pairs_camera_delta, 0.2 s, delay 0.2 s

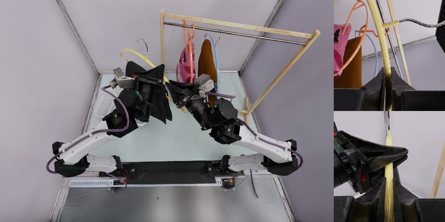R 11 -95 546, -64 -77 3, 73 -59 36, 10. L -25 -153 561, 12 -93 35, 21 -32 -92, 6. Camera 958, 0 -51 -86

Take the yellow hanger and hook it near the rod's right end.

R: position x=-1 y=+1 z=+2 rotation rx=+0.0 ry=+1.0 rz=-0.2 grip=-10 | L: position x=+0 y=+0 z=+0 grip=+12
